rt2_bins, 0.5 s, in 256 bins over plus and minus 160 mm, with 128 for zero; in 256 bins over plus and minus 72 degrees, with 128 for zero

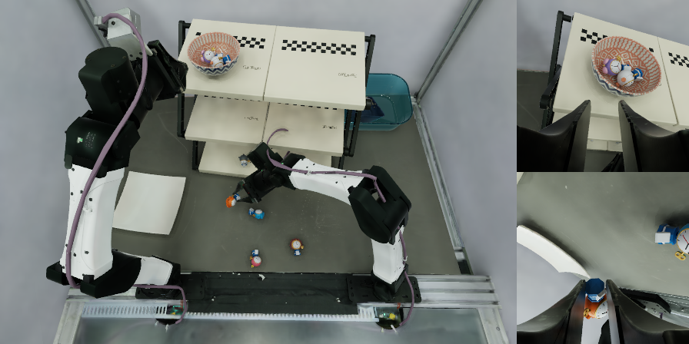R 262 109 89, 16 50 -85, -72 -54 -45, 21. L 345 210 523, 98 -16 -14, -11 -95 31, 29. Camera -145 21 958, 49 3 -87, 2 -100 -3

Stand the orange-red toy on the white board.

0 128 127 127 128 128 128 255 74 121 52 139 140 114 146
